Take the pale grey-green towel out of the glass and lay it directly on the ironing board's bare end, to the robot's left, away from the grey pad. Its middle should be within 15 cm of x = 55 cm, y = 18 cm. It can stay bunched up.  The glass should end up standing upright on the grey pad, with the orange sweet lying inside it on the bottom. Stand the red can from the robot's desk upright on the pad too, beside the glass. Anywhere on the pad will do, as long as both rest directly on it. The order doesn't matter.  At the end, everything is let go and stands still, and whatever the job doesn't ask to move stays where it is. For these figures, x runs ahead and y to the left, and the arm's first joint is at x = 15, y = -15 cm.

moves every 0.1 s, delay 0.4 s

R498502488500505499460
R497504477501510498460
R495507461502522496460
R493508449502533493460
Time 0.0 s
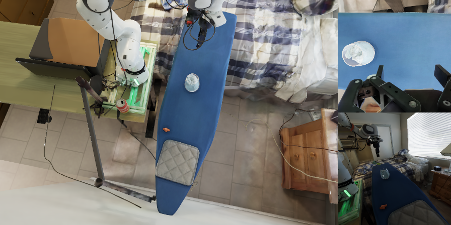C575 R540738414488598483520519596087e436637404

R491508444502540491465
R490507445503543489475
R489507447503544489485
R489507448503544488494
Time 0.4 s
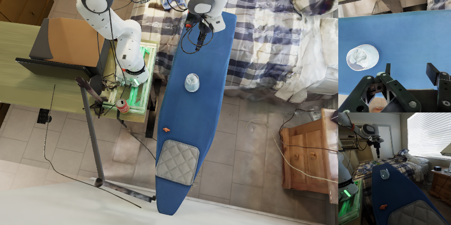C575 R540740407486598485532518593060e436637404

R489510449503545489500
R489512449503545489500
R491517459502537491500
R493521468502528492500
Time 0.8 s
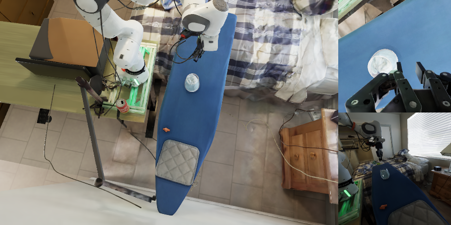C575 R538743390489599492569513572030e432638406

R495516483501517495500
R498509493501510496500
R500503498500506497500
R502499500500504498500
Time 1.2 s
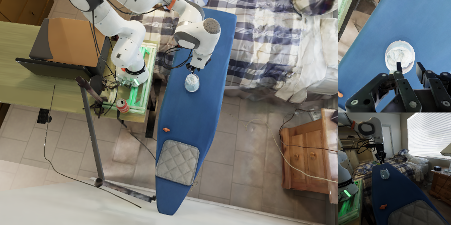C575 R535748373497600498593504535030e431639408

R501498500500503498500
R501498500500502498500
hold
hold
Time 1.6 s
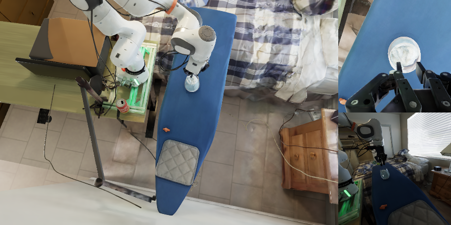C575 R534751371498600498596502529030e431639408

hold
hold
hold
hold
